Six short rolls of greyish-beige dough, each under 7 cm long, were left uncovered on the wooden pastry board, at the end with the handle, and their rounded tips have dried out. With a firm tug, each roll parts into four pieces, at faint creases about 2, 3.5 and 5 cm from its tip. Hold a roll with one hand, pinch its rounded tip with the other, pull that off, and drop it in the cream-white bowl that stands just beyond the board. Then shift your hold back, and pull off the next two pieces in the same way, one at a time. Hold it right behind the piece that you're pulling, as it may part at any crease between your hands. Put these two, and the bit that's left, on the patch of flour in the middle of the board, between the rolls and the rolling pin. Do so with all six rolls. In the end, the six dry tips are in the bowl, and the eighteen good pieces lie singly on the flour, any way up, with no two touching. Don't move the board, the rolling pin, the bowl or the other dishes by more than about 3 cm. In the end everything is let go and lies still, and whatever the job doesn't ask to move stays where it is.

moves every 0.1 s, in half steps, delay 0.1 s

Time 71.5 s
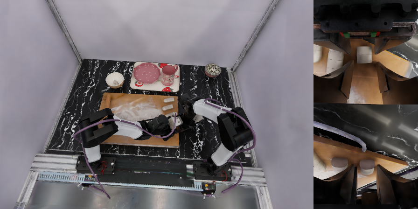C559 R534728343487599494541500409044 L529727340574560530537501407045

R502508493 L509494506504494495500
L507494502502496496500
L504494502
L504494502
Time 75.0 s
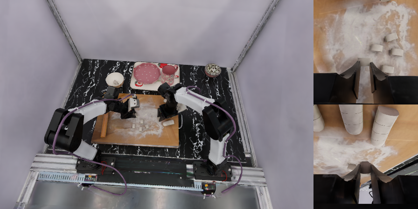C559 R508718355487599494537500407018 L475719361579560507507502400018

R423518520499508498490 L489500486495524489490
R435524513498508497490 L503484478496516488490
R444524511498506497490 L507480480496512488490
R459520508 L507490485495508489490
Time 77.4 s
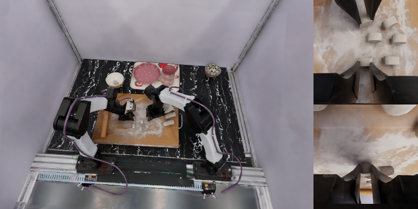C559 R493729360488599493533498406018 L473727360583556495495500400018

hold
hold
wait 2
R501500502501500502522 L500500503501500502523
R500500503501500502522 L500500503501500502523
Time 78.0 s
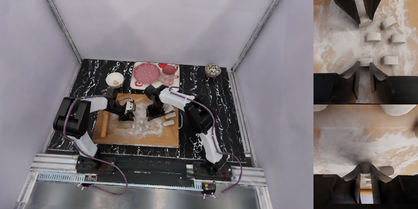C559 R493729360488599493533498406019 L473727359582556495495499400018

R500498503501500502520 L500500503501500502521
R498494504
R498494504
R498494501
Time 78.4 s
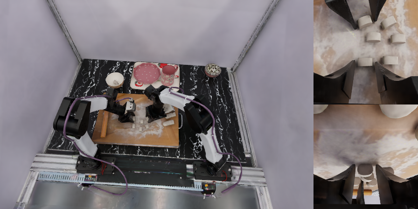C559 R494730360488599493533498406039 L473727359582556495495499400040

R498494501
R509454496 L500470503
R519414489 L500442503
R547410486501502502505 L508424501503496500500
R570412483502502503505 L518416504507494500500
R581436482 L522428499504490499500
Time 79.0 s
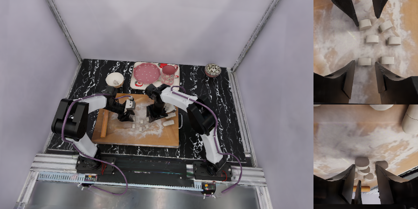C559 R496723358488599494533498406042 L473721359583556495495499400040

R601470478497502500500 L546454488500486503505
R601490478 L567474483498480504505
R595496477496500498500 L583486481500476503500
R581504485 L587492486503472500500
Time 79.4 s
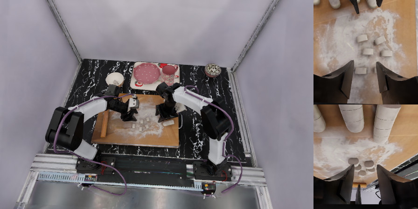C559 R512719355489599493530496405044 L481714354582557497498497400044

R567514490 L589490499504466499500
R558526492504496505500 L590486508508464497500
R538520497504496505500 L593482508509462496500
R518506504506496505500 L593478511511462495500
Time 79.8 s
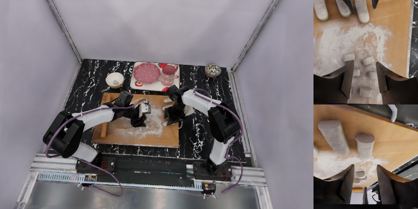C559 R522722352490599492529495404044 L493716349580560502506496400044

R500492510508496507500 L587478513510462493500
R496488508506496505500 L567480520510468493500
R498488504504498505500 L556492529510470493500
R500490500 L549498533510474493500
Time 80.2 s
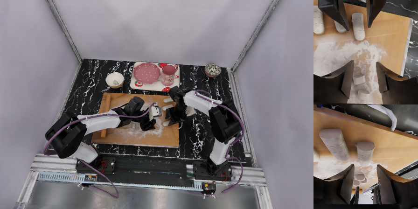C559 R523723353488599493529497404044 L504716345579561511516497401044

R500490500 L551498532511478492500
R503494500 L550492530510482490500
L546484533512484489500
L545476534513486488500
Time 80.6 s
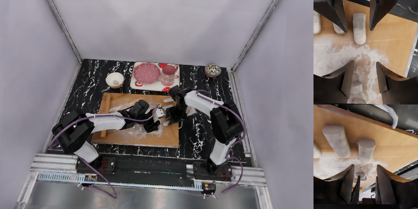C559 R523722353487599495530499405044 L508721346576563515523496403044

L546472533515488487500
L545470531514490485500
L546472528514490485500
L543472528512490486500
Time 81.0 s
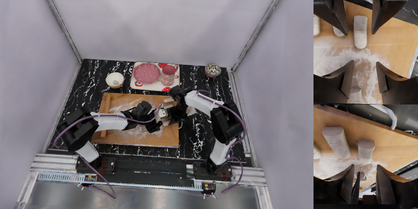C559 R523722353487599495530499405044 L510722346576563518525497403044

L540470528513492488500
L536466528512492486500
L533464528512494486500
L529464526512494486500
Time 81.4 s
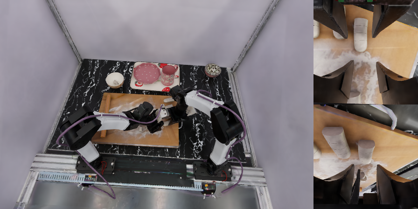C559 R523722353487599495530499405044 L512723347575563519527497404044

L528466524513494488500
L528466524513494488500
L525468521512496489500
L519476516508496491500
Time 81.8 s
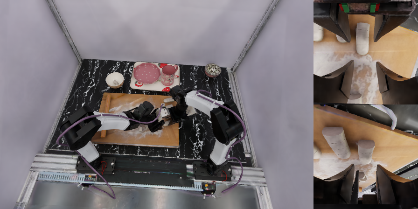C559 R523722353487599495530499405044 L513721348577561522528499404044

L510488510504498495500
L504498502
hold
hold
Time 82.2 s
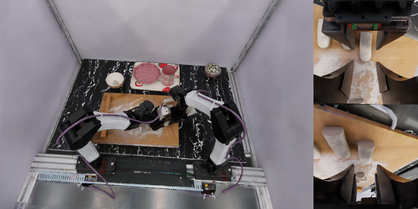C559 R523722353487599495530499405044 L516719350578557524529501404044

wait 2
R500510500 L510512500
R500518500 L518518504
R500522500 L525524507
R500524503500498500500 L523520508502502499500
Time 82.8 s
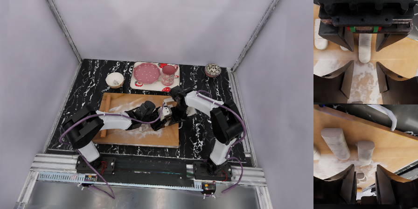C559 R523723353487599495530499405044 L517721350578558523529500404044

R500520503 L519508509
R500522503 L513504508
R501522502 L509504506
R500524503 L505510504
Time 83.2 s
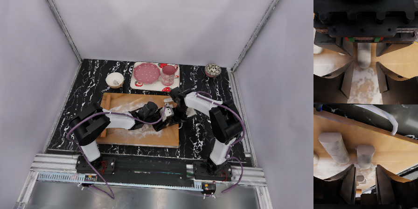C559 R523725353487599495530499405044 L519724351578558523528500404044

R502528503 L501516502
R502526503 L500516500
R502518503 L496514498
R500512503 L495510496
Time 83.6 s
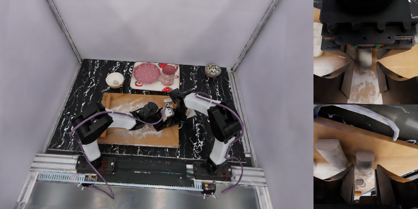C559 R524728353487599494530499405044 L521725352579557524528501404044

R500506503 L492508496
R501506502 L491510494
R500506500 L491512494
R500506500 L491512494
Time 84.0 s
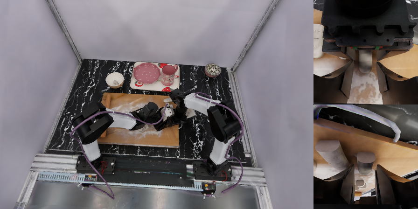C559 R524728353487599495530499405044 L521725352579556524528501404044

R500506500 L491512494
R501504502 L492510496
L496504498
hold
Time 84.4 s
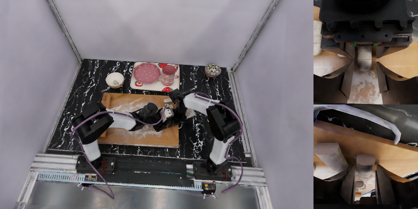C559 R524729353487599494531498405044 L520726351579557523528501404044

hold
hold
hold
R498498501500500500460 L500500500500500500460
R498498501500500500460 L500500500500500500460
